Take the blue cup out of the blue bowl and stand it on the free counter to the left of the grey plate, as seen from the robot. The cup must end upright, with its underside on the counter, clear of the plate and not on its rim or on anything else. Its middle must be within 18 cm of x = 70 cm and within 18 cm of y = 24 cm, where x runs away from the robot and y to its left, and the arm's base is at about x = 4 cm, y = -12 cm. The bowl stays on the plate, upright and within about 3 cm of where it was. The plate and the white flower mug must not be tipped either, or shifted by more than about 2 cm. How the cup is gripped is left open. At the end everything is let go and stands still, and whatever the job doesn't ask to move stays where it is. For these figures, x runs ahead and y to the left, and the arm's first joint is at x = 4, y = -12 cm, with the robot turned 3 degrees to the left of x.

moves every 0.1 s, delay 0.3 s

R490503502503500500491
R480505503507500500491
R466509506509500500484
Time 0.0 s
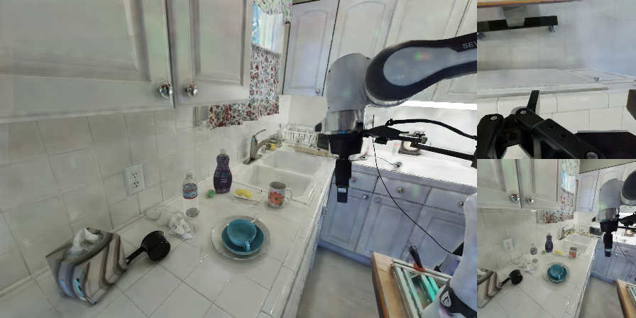C521 R571567357505596473448479417088e673487321

R457511507510500499491
R454510509510500499493
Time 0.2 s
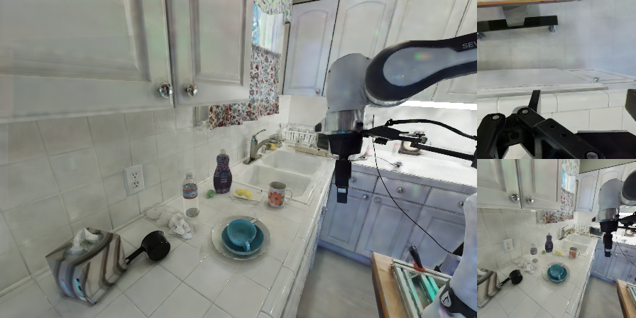C521 R570567357505596474448480417083e672487321

R451511510509500499491
R449511511509500499491
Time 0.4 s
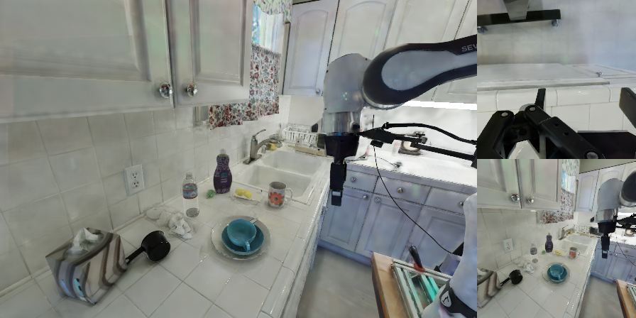C521 R566569357504597477449483416073e670486321

R448511512509500499494
R447512512509500499492
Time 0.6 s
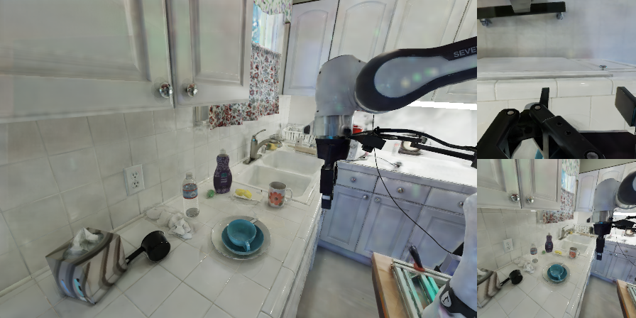C521 R560571358504598482449486415068e666485323

R446512511509501499491
R446512511509501499494
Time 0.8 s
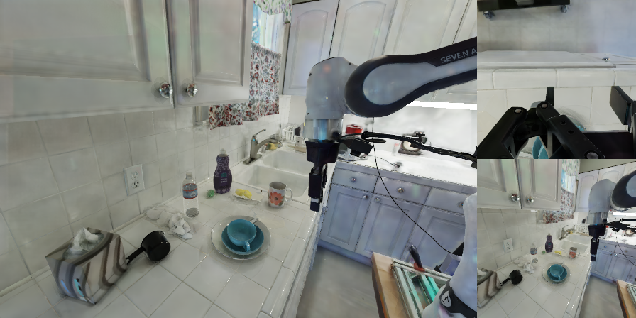C521 R553573359504599486450489414060e660484324

R446514511509501499491
R446515511509501499491
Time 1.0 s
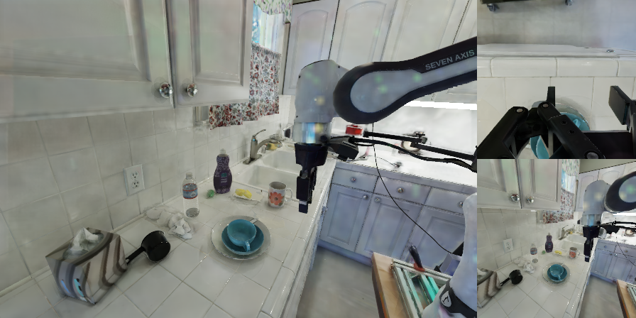C521 R547575360504599490450493414055e655484327

R447515511509501499494
R447517511509500500492
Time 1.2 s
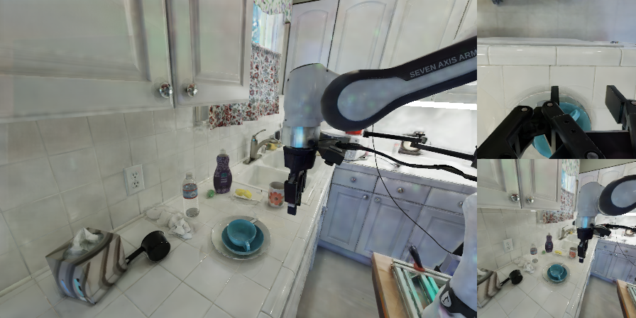C521 R540577361504600494450497414051e648483329

R447518512509500500491
R448519512508501500494
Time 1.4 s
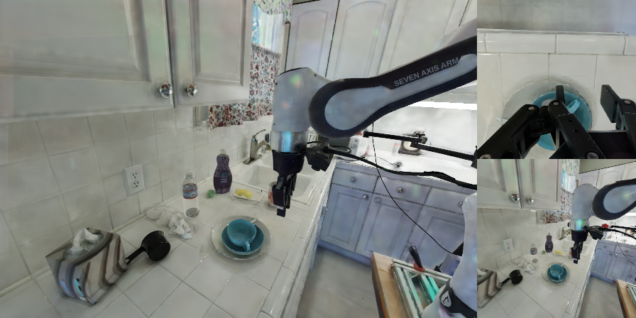C521 R533580362504600498450500413043e642484331

R450522512508501500500
R453523512508501500500
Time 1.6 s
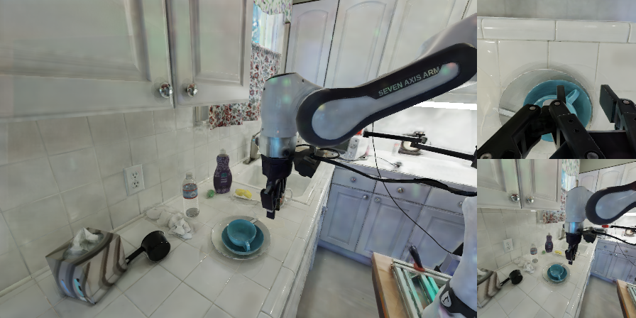C521 R527582364504600502450504413037e636485333

R458522511508501500500
R464519509507501501500
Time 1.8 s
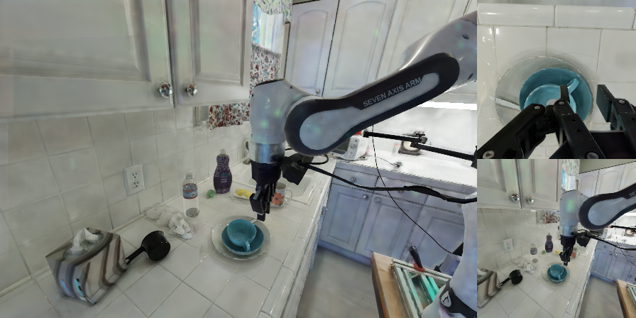C521 R520586365505600506451507413034e630486335

R472516508506501501500
R479514507505501501500
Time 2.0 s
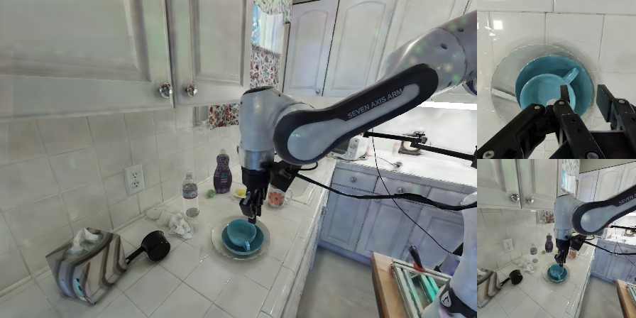C521 R515590366505599509451510414034e624488337

R484511506505501501500
R487509505505500501500
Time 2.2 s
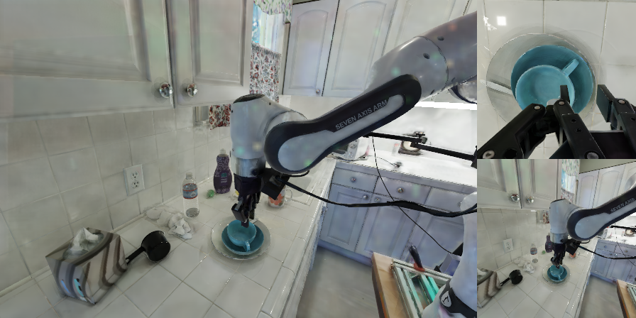C521 R510593367505599512451513414034e620490338

R489507505505500501500
R490506504504501501500
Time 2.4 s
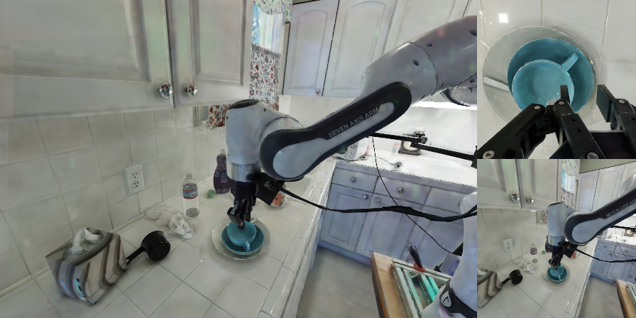C521 R508596368505599514451514414034e617491339

R490505504504501501500
R490506505504501501500
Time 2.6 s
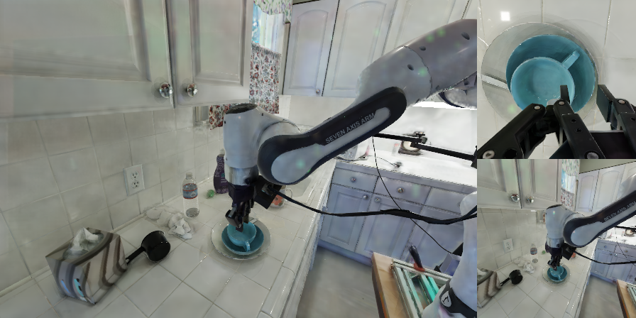C521 R507598369505599515451516414034e616492339

R491504505504501501500
R492502504503501501500
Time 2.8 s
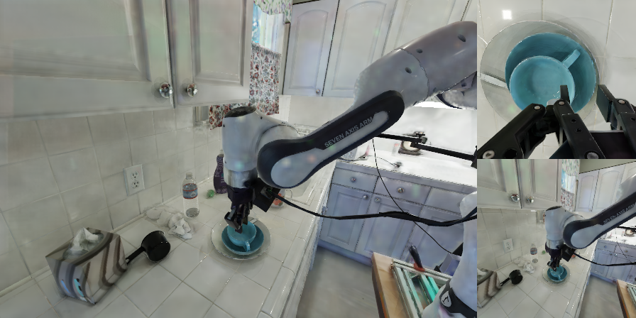C521 R507599369505599516451517414034e615493340

R493499503
R493498503
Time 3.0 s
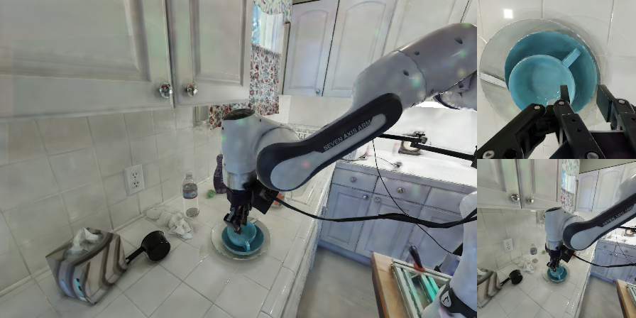C521 R506600369505598517451518415034e614493340

R494497503
R494497503
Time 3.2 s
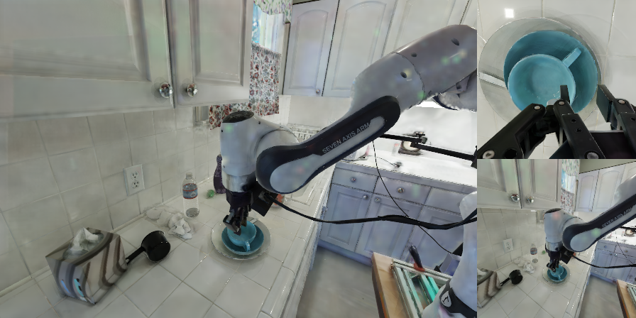C521 R506601369505598518451518415034e614493340

R495498502
R496499502
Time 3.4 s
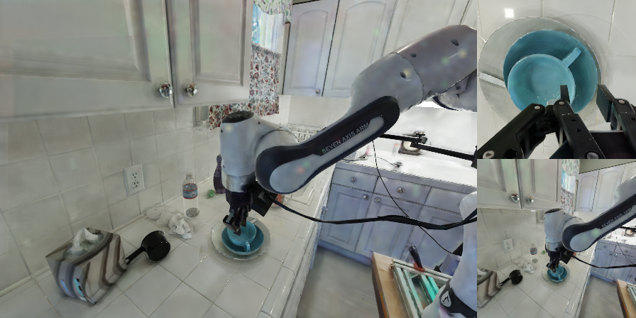C521 R506601369505598518451518415034e613493340

R498500502
hold
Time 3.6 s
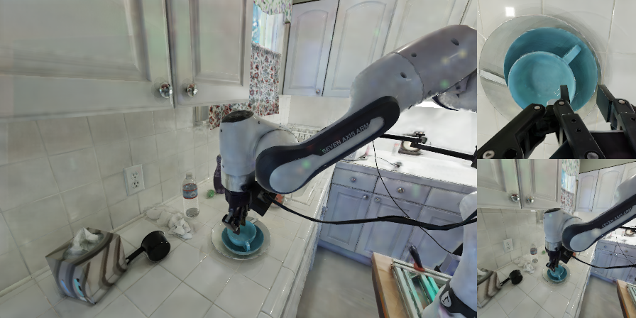C521 R505600370504598519450519415034e613493340

hold
hold
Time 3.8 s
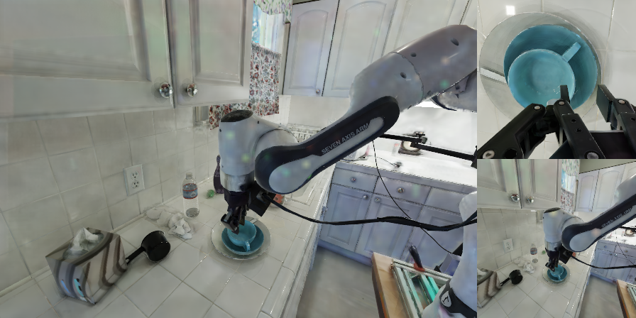C521 R504600370504598520450519415034e613494340

hold
hold
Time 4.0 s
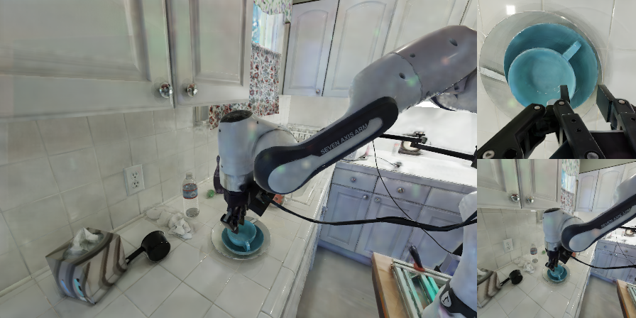C521 R504600370504598520450519416034e613494340

R496505502
R492509506
R490522510
R489534513
R493540513
